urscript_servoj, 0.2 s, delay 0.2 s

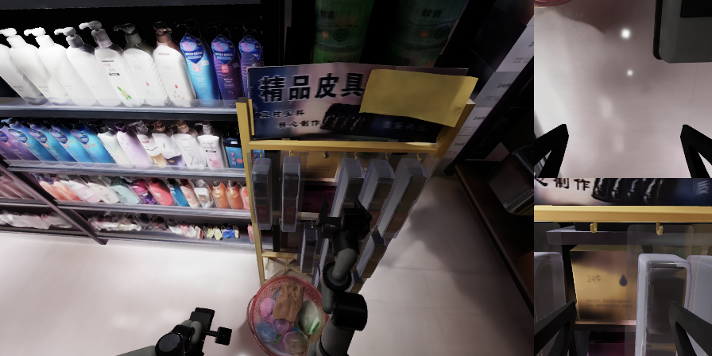R joints -30 -2 14 -134 7 68 -7, 633 -209 998, 99 6 11, 6 -100 0, 73. L joints -54 72 -74 -142 -7 57 -58, 349 172 559, 0 -1 -100, -100 3 0, 90. Torso joints 280. Base. Camera 268 -92 1511, 63 11 -77, 13 -99 -4
servoj([-0.5302, -0.0321, 0.2390, -2.3373, 0.1141, 1.1802, -0.1143]) # right
rq_move(48) # right
servoj([-0.9490, 1.2624, -1.2961, -2.4739, -0.1189, 0.9991, -1.0154]) # left
rq_move(1) # left
set_torso([0.280])
set_base([0.000, 0.000, 0.0000])

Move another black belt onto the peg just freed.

servoj([-0.5276, -0.1055, 0.0929, -2.3457, 0.0947, 1.1928, 0.0524]) # right
rq_move(46) # right
